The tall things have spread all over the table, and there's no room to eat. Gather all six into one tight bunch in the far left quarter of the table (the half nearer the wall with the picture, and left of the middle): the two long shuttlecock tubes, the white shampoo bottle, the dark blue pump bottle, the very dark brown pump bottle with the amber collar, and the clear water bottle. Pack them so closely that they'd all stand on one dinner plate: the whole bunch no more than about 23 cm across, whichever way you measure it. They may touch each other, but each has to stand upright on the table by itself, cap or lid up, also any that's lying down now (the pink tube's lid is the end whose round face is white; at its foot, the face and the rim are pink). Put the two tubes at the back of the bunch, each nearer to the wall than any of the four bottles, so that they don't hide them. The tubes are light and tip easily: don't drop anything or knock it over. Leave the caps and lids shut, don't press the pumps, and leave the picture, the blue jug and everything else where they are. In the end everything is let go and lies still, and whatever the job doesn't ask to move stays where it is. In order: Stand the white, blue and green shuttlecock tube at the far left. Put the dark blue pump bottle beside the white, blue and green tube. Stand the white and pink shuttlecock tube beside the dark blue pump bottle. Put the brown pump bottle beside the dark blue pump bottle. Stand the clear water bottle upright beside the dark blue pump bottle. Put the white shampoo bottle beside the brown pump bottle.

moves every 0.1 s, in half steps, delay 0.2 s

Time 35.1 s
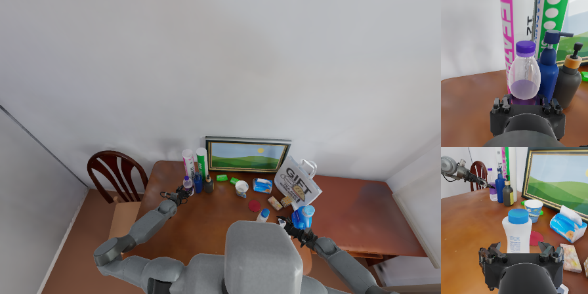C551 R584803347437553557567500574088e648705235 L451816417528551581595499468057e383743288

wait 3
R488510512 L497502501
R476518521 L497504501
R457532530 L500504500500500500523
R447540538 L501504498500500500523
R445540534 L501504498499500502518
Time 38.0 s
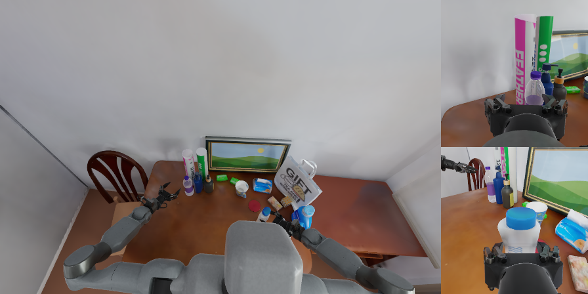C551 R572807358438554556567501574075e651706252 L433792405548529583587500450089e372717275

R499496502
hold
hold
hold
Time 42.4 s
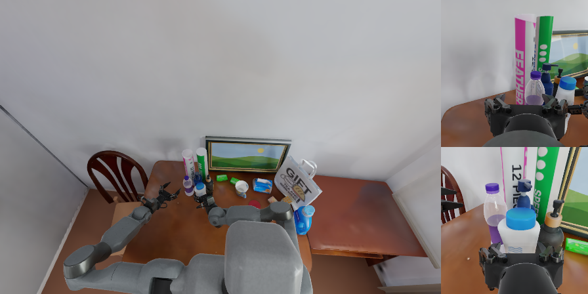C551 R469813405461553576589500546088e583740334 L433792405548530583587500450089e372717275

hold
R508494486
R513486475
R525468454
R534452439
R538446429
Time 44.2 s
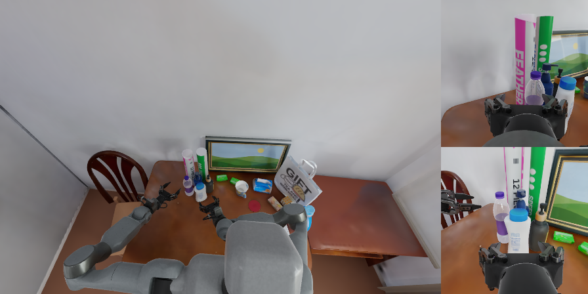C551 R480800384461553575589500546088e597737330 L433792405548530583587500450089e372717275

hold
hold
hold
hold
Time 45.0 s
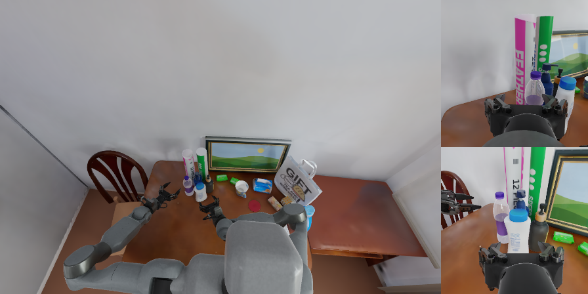C551 R480799384461553575589500545088e597737330 L433792405548530583587500450089e372717275

done
